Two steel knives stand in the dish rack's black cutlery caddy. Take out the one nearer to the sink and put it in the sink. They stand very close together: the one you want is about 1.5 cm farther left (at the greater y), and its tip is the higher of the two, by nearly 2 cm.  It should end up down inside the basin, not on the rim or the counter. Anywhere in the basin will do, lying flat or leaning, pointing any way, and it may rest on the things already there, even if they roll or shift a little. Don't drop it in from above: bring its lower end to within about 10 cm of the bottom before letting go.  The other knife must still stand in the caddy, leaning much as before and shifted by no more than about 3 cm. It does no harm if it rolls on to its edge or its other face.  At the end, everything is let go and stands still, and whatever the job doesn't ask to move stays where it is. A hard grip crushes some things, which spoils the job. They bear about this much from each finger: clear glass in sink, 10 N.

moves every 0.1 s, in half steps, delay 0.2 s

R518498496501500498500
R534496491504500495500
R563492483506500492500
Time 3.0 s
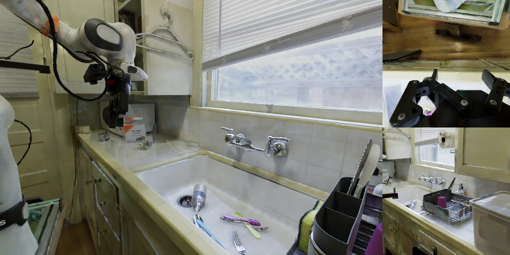C511 R436534399497596471442522578084e364438331

R588488476508500489500
R589488475508498489500
R593486473507498488492
R595486474507498488492
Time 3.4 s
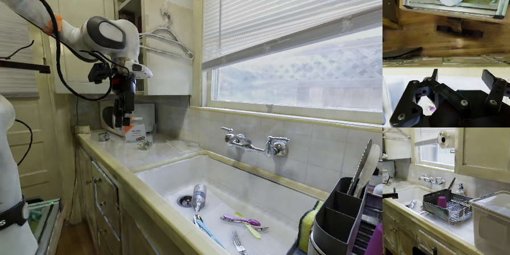C511 R444533397500596474443522580084e365438331

R599486475508498486494
R578488484506498489500
R579488482504496491500
R583488483506496489500
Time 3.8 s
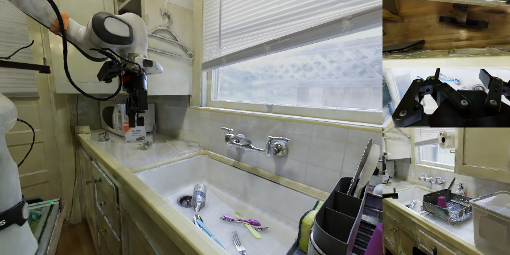C511 R457531393506597477445522581076e365437332

R597486478507496488500
R579488482504498491500
R582488482506498489493
R586488482506498489493
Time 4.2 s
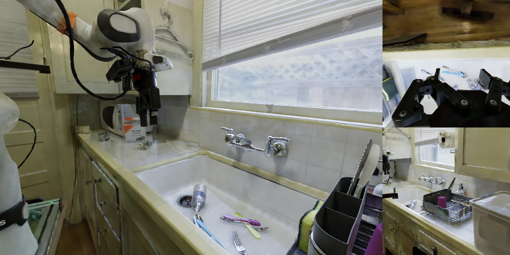C511 R468530390511598481446522581077e368436333

R599486479507498488494
R579488482504498491500
R583488480506496489500
R587488481507496488500
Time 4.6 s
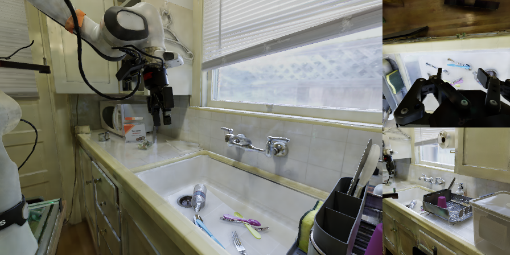C511 R480528387516597484448522582070e371435335

R600486478508496486500
R579488479504498491500
R583488480504498491493
R589488482506498489493
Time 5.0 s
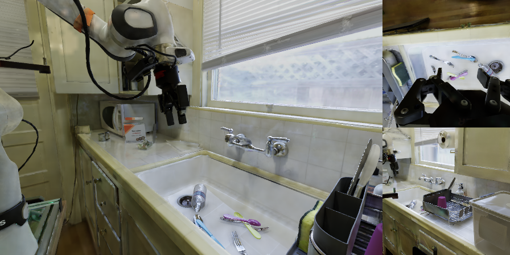C511 R492527384521597488448521583070e376434337

R601486479506496485495
R580490480504496488500
R583492480504498488500
R587490481504498488500
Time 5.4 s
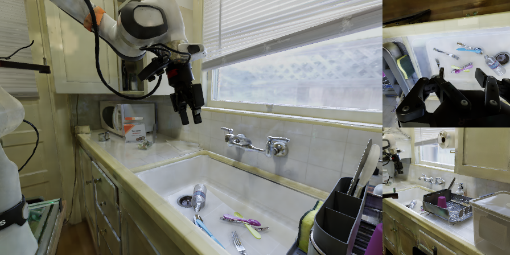C511 R501526382526596492449521584062e380434338

R600486478505498486500
R583490480504498488500
R586490480504496488493
R590490480505496486493
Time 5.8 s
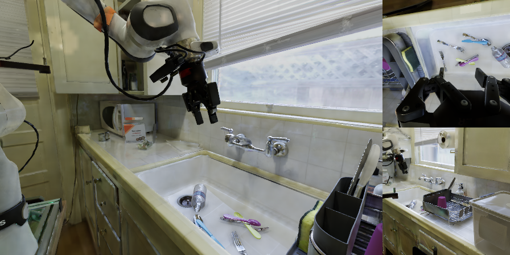C511 R512525379531595495451521585062e386433340

R600488478508496486494
R582490482506498489500
R583492483506498489500
R589492485508498489500
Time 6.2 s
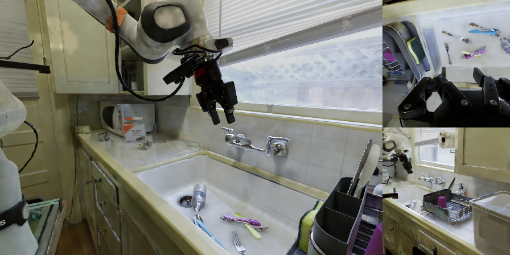C511 R524524376537593498452521585055e392433341

R599490485511498486500
R581492486508498489500
R585494484508498489493
R591492486508498486493
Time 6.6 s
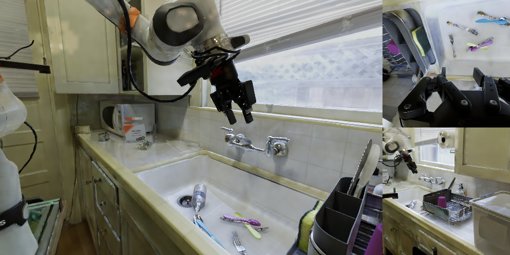C511 R537523373543590501453521586055e400433342

R602490485509498484495
R582492487507498488500
R586494485507498488500
R591492486508498486500
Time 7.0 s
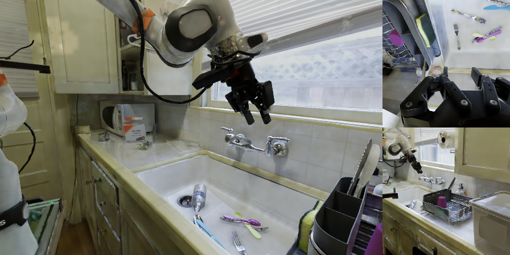C511 R547522372547588505454520587048e406434344

R603490483509498484500
R584494486507498488500
R589496485508498486492
R594496486509498484492
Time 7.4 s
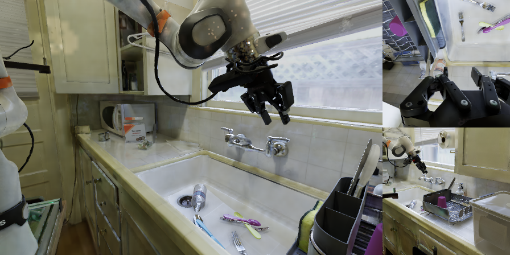C511 R558522370552585509455519587048e414436346

R605494484509498482494
R585494487506498485500
R588496489506498485500
R593498493509498482500
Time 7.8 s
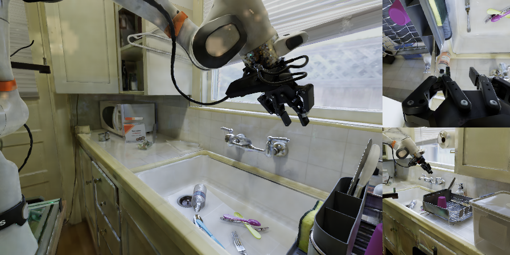C511 R570522367557581512456518588040e422439347

R606496493510498480500
R586498492508498483500
R590502493508498483492
R596502495510498480492
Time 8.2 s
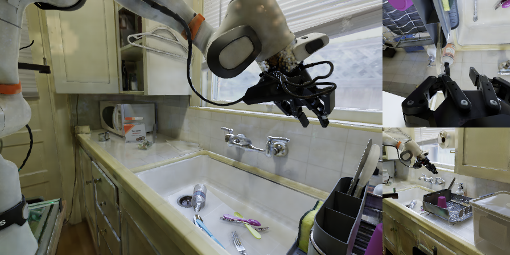C511 R582523366564575516457516589041e431444348

R606502495513498477494
R586502495509500482500
R584508496509500482500
R577508501509500482500
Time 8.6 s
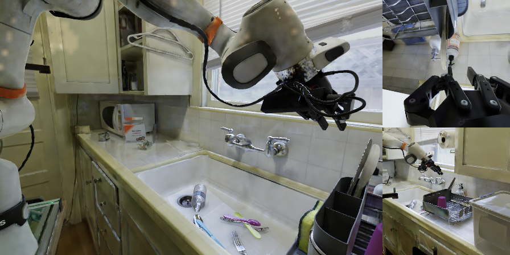C511 R592524365568570520458515590033e439449347

R572506504510498480500
R566504502509500482500
R557502501508500483500
R544498498506500489500
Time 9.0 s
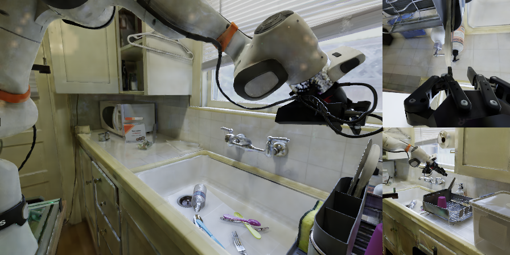C511 R602527366573564523459514590033e447456345

R536496499506500489496
R532496501503500490500
R528496503503500490500
R526500502503500490500
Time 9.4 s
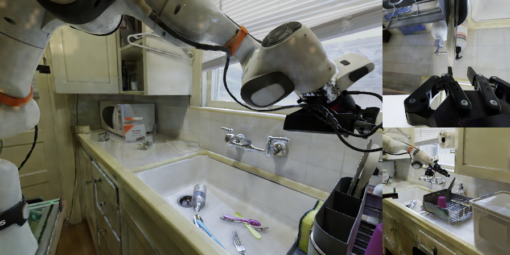C511 R607528366576560525460513591031e451460343

R526502502503500490500
R526502499503500490500
R521498499503500492500
R515494496502500494500
